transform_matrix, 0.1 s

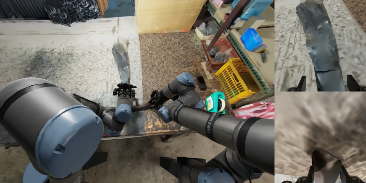R 382 -113 21, -16 48 -86, -95 -32 0, 46. L 484 81 51, 78 14 -61, 6 -99 -15, 70. Camera 103 -35 761, 45 3 -89, 7 -100 0
right matrix: 0.275 -0.948 -0.161 0.382 -0.820 -0.318 0.475 -0.113 -0.502 0.002 -0.865 0.021; gripper: 0.046
left matrix: 0.623 0.060 0.780 0.484 -0.077 -0.988 0.137 0.081 0.778 -0.145 -0.611 0.051; gripper: 0.070

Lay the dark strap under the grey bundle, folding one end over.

right matrix: 0.276 -0.947 -0.162 0.382 -0.820 -0.320 0.475 -0.113 -0.502 0.002 -0.865 0.021; gripper: 0.005
left matrix: 0.623 0.067 0.779 0.484 -0.072 -0.987 0.142 0.082 0.779 -0.145 -0.610 0.050; gripper: 0.071
